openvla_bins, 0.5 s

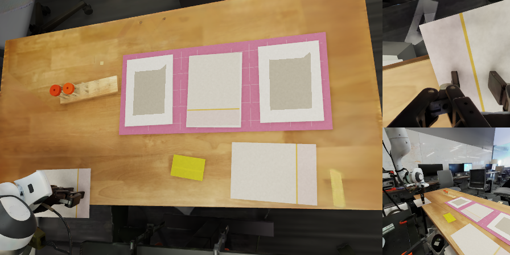R -356 202 792, 30 15 94, -93 -20 32, 37. Camera 706, -26 -15 -95

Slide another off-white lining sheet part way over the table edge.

129 128 128 128 128 128 108
